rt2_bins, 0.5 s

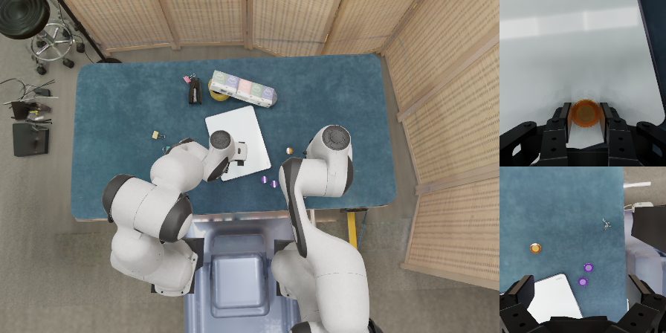R 329 -252 308, -2 1 -100, -100 3 2, 85. L 397 54 27, -1 1 -100, -100 3 1, 27. Camera 101 -50 1427, 19 0 -98, 3 -100 0

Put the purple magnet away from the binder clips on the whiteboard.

0 124 147 83 126 126 128 129 125 133 159 128 128 128 130
